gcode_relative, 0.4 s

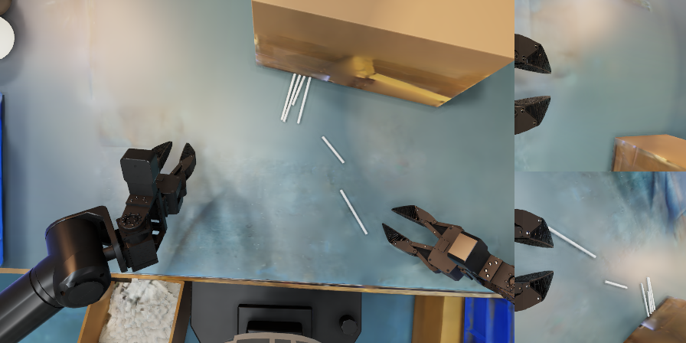R 249 -238 48, 38 59 -71, 84 -54 0, 31. L 388 203 79, 69 -5 -72, -8 -100 0, 29. Camera 298 -3 871, 5 5 -100, 2 -100 -5

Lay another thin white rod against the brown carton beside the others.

T1 G91 G1 X-27.8 Y-18.9 Z-6.1 A-0.2 B0.1 C10.5 S31.6
T2 G91 G1 X0.0 Y0.0 Z0.0 A0.0 B0.0 C0.0 S29.9
